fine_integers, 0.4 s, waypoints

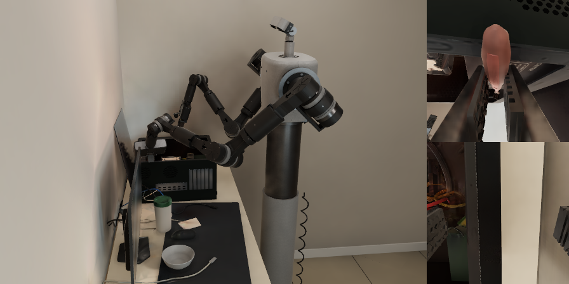R 479 -425 271, 30 1 -95, 2 -100 -1, 80. L 642 -80 234, 14 -68 -72, 98 21 0, 11. Camera 513 1776 982, -9 -93 -34, -99 10 0
47941,-42487,27118,-30953,-253,-4717,8000,64209,-7975,23443,15513,19315,-6282,1092

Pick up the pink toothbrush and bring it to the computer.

48040,-42295,27239,-30951,-253,-4711,8000,64200,-7969,23371,15513,19315,-6282,2644
